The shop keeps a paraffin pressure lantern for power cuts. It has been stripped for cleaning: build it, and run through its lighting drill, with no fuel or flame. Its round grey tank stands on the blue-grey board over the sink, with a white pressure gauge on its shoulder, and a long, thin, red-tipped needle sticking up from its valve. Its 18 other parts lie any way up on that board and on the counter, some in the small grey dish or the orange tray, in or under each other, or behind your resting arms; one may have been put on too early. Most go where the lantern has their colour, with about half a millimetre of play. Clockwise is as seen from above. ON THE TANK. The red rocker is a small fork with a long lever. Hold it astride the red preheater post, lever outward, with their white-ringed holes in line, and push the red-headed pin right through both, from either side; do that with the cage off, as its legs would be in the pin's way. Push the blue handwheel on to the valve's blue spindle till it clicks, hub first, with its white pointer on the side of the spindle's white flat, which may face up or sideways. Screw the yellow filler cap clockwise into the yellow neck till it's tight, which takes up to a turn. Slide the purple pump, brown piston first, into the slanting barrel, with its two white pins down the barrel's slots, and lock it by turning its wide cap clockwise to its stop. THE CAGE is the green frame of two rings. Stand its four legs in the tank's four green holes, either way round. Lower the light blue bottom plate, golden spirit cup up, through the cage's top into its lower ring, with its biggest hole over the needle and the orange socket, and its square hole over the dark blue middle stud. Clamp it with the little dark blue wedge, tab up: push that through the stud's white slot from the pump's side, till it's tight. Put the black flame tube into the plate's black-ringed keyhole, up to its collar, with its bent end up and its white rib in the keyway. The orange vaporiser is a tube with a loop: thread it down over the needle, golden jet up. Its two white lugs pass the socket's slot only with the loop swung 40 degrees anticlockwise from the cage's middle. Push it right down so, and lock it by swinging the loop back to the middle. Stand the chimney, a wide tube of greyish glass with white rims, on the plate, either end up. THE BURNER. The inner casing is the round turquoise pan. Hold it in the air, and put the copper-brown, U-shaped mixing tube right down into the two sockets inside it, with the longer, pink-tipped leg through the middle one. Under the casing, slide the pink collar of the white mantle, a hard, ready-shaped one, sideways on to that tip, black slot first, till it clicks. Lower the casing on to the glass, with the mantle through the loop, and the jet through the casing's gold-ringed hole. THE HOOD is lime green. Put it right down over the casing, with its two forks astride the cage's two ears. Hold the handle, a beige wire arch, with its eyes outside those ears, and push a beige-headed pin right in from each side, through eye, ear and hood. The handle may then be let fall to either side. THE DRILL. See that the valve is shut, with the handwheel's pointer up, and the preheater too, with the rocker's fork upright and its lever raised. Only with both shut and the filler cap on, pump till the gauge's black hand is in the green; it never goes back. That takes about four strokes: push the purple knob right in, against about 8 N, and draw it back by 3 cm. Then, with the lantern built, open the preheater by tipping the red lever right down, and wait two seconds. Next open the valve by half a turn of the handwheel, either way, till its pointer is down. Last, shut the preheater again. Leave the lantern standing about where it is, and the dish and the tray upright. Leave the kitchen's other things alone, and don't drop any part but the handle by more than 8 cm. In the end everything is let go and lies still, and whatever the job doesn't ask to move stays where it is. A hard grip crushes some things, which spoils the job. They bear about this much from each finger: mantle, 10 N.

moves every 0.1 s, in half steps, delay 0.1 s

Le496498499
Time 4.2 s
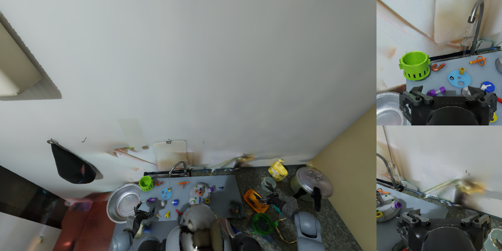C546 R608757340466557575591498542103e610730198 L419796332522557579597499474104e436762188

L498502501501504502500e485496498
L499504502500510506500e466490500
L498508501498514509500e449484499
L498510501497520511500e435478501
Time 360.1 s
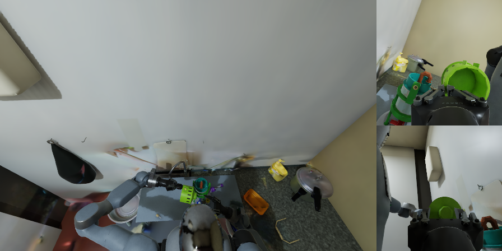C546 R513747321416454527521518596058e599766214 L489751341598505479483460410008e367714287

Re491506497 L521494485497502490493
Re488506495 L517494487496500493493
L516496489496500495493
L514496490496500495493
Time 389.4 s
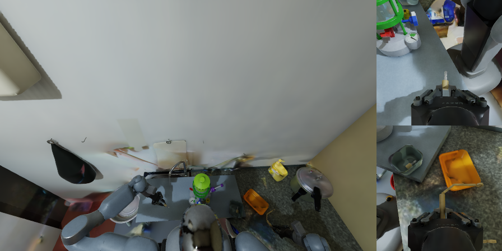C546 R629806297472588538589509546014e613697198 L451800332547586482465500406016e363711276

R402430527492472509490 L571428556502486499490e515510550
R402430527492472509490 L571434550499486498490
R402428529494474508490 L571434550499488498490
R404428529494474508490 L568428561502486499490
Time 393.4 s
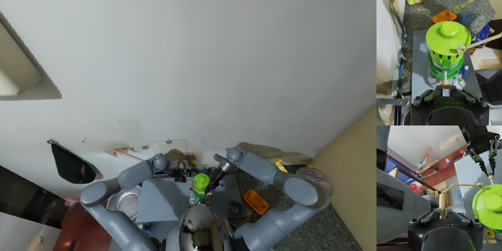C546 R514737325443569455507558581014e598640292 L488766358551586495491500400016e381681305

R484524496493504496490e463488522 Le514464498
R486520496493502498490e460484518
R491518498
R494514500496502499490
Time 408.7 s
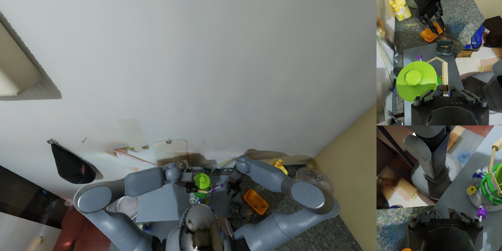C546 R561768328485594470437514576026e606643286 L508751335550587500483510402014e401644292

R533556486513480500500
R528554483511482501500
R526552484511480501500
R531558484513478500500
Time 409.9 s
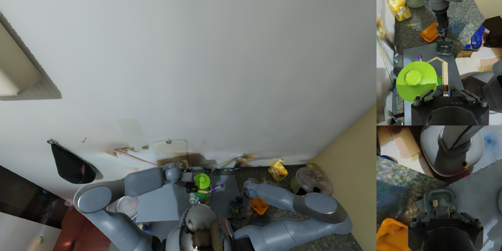C546 R583803323495600496409497540026e623660279 L508751335550587500483510402014e401644292

R507524494502496501500
R510530497504494501500
R510532493504494501500
R509524495
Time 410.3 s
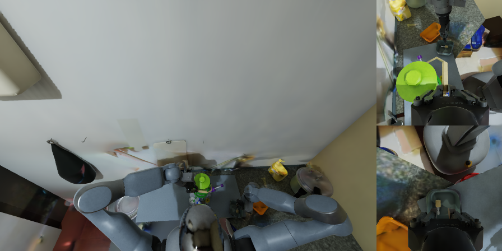C546 R584809322495600499407496536026e626664279 L508751335550587500483510402014e401644292

R505518496502498499500
R506516498
R503514495502498499500
R503512497
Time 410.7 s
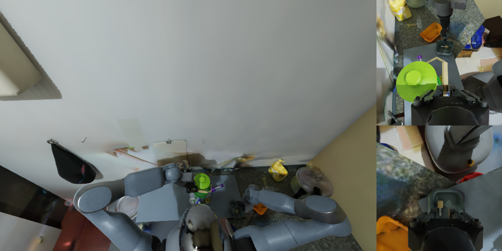C546 R585811322496600500406496534026e627666279 L508751335550587500483510402014e401644292

R501510498501498502500
R503510497
R505512496502498499500
R503508497
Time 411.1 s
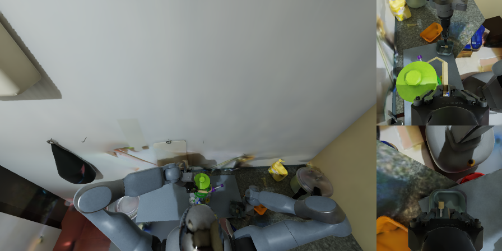C546 R586813322495600501405495532026e628667279 L508751335550587500483510402014e401644292

R499504496
hold
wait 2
R498518501
R496532501498502501500
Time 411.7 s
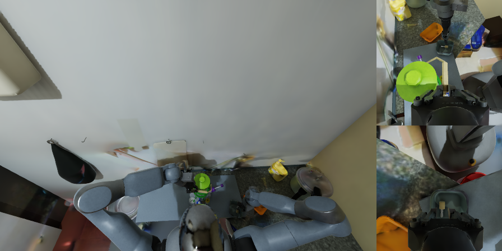C546 R586815321495600502405495532026e629669279 L508751335550587500483510402014e401644292

R498532501
R501526504
R501522502
R500518500
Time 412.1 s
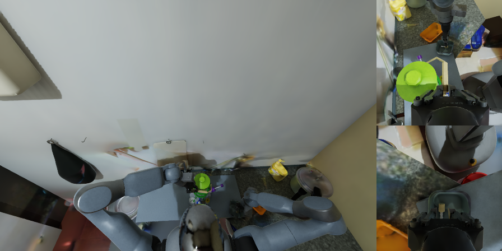C546 R585821321495600501406495533026e631675281 L508751335550587500483510402014e401644292

R501510502
R502508501
R501510502
R500512500
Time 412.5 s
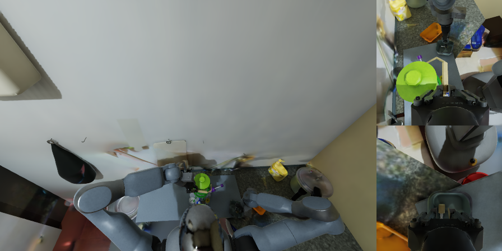C546 R585823321495600501406495533026e632678282 L508751335550587500483510402014e401644292

R501510502
R502510501
R502508501
R502504501500502500480
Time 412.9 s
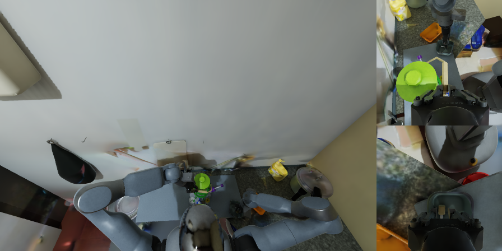C546 R585825321495600501406495533026e632680282 L508751335550587500483510402014e401644292

R502500501500502500480
R501500502500500500487
R501500502500500500492
R501500502500500500492
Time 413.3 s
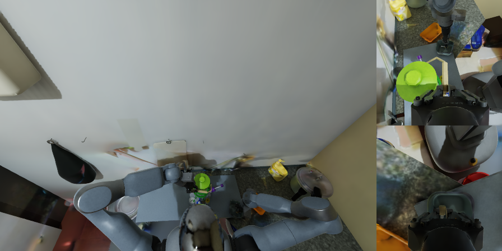C546 R585825321495600501406495533015e632680282 L508751335550587500483510402014e401644292

R502500499500500500492
hold
hold
hold
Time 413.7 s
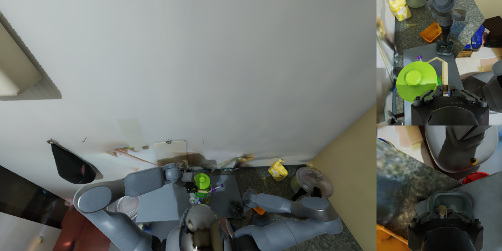C546 R585825321495600501406495533015e632679282 L508751335550587500483510402014e401644292

hold
R499472502
R497444503500498500490
R485440513502482499490
R475452516501468498490
R468458520501464498490
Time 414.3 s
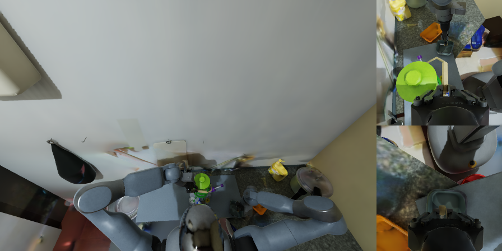C546 R584816323495600500403495525015e629672281 L508751335550587500483510402014e401644292

R467460522502462499490
R468462520500462500490
R468462520499462498490e464456532
R468462520501462498490e456448534
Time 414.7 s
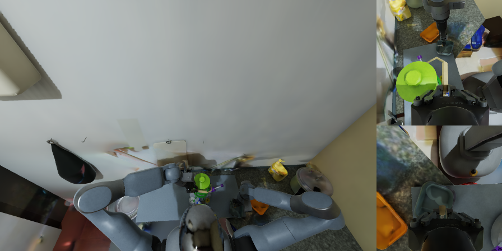C546 R577808327496600500400496498015e626667285 L508751335550587500483510402014e401644292

R470462517501462498490
R470464517500464500490
R469462522500464500490e449448526
R470460526501462498490e434436530
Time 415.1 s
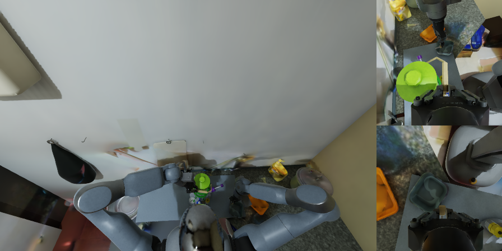C546 R570800331496600499404496471015e619659289 L508751335550587500483510402014e401644292

R474460525503462497490
R471462523502464499490
R470460524501464498490e444454515
R468460526501462498490e428444517 Le507492496
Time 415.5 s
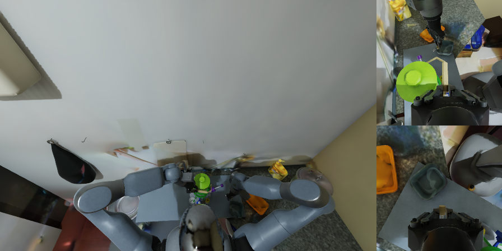C546 R563791335497600498418497443015e609650293 L508751335550587500483510402014e401644292

R472460525501462498490 Le507492496
R472462525502464499490
R468460526502464499490e444460502
R468460524502464499490e424450504
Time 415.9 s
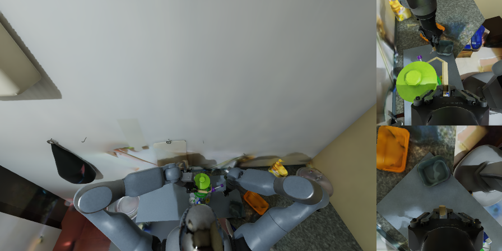C546 R556783340498600498437497423015e600643294 L508751335550587500483510402014e402644292

R475460526503462497490
R470460526501462498490 L498500501498500499490
R466460527502464499490e432464495 L496498501497502497490
R479476519502480499490e425462493
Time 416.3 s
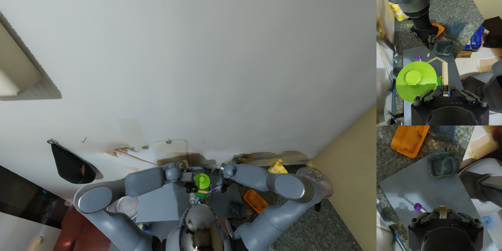C546 R550775344499600498460498408015e589636294 L507750335551586499483509402014e402644292

R490480516501482498490
R485478513500478500490
R480476516502478499490e455480490
R486484510502486499490e456482492
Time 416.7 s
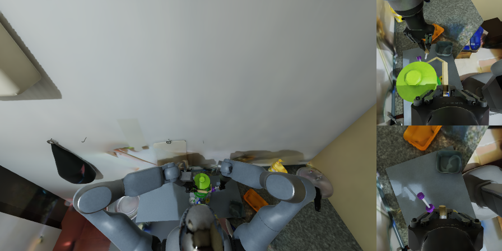C546 R548772346500600498472498404015e581632294 L507750335551586499483509402014e401644292

R492490509501492498490
R492492507500494500490
R487492506500492500490
R489494505500494500490
